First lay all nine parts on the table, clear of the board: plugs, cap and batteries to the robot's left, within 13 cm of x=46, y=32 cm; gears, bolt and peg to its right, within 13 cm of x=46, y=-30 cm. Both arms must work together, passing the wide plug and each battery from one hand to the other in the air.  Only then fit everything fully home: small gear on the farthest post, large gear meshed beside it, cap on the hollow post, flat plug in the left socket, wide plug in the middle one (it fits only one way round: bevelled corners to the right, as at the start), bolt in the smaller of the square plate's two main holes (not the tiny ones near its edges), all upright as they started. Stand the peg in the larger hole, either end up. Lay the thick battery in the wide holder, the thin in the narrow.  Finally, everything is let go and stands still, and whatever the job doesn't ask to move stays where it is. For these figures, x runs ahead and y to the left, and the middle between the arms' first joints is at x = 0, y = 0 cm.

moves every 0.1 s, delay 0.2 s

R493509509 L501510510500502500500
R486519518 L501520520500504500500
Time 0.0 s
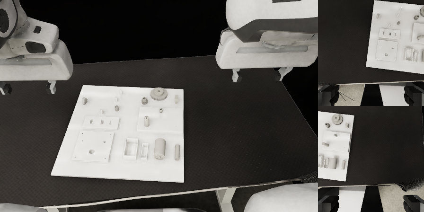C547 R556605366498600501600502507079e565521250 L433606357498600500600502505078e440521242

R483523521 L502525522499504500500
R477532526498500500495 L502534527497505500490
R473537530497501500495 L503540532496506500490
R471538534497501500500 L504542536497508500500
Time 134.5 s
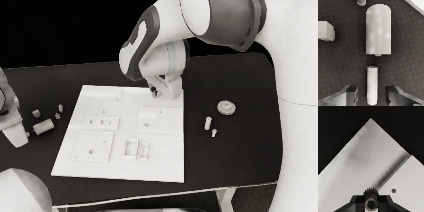C547 R497666419496600499564502424015e534541336 L392677384500600500558500419033e403535317

R455507532501502496490 L501512501
R454507532502502495490 L501515500
R457507531502502495490 L501516500
R461508529502502495490 L501515501
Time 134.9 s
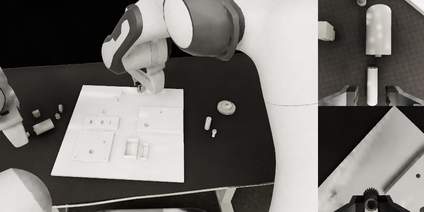C547 R484665424496600498564501424015e529546338 L392678384501600501558500419033e402536318

R467508526502502495490 L501513502
R478509522503503495490 L500510503
R483512520503503496490 L500509504
R487515518503502496490 L499509504
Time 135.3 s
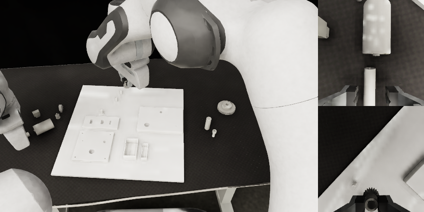C547 R473664429496600498565501424015e524552341 L393680383502600501559499419033e402537319

R488516516502502495490 L499509504
R488516515502502495490 L499509504
R488515514502502495490 L499509505
R491515513503502496490 L499508505
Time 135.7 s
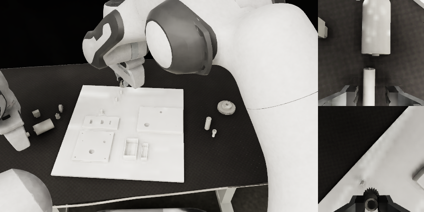C547 R470666431496600498564501423015e523556342 L393681383502600501559499419033e402538319

R493516512503502496490 L499508504
R495517511503502496490 L500506503
R496514510503502496490 L500503502
R496511510503502496490
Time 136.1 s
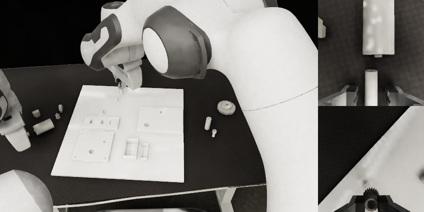C547 R468669432497600498564500424015e521559343 L393683384501600500558500418033e402539321

R496509510503502496490
R496507511504502496490 L499498499
R496507510503502496490 L499498498
R496507510503502496490 L500498498
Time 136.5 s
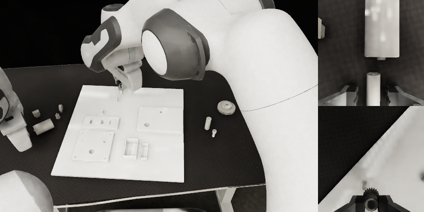C547 R468670432497600497564500424015e521560344 L393684385500600500558500419033e401540322

R496507509503502497490 L500498499
R497506506502502498490 L500498499
R499503504 L500498499
R501500503 L500498499
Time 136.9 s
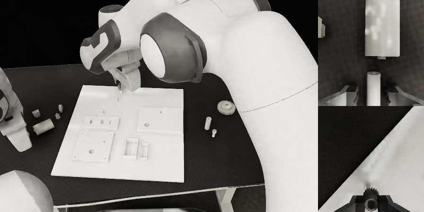C547 R467672433499600499564500423015e520562344 L392684384500600500558500419033e401540322

R502497502 L500498499
R502496500 L500498499
R502497499 L500498499
R501498497 L500498499
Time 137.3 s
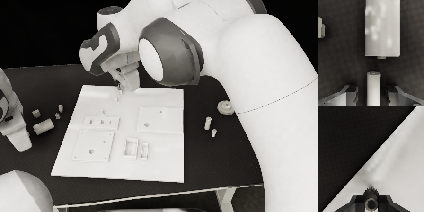C547 R467673435500600500563500422015e520564345 L392684384500600500558500419033e401540322

R501498497 L500498499
R501498497 L500498499
R501498497 L500498499
R501498497 L500498499
R501498498 L500498499
R502500498500500499490 L500498499
R502502498501500498490 L501499498
R501504498 L501499498
R501504498 L501500498
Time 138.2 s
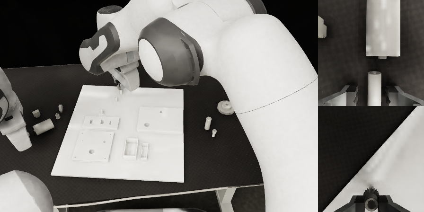C547 R467672435501600500563500422015e519563345 L392683385500600501558500419033e401540322

R501505498 L501500498
R502505499 L501500498
R502505499
R502505499
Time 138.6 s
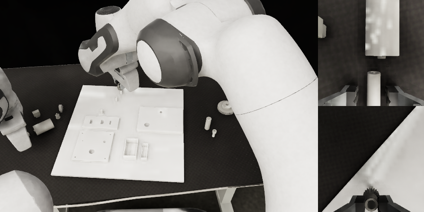C547 R467672434502600501563500422015e519563344 L392683384500600500558500419033e402539322

R501505499
R500505500
R500504501
R499503501
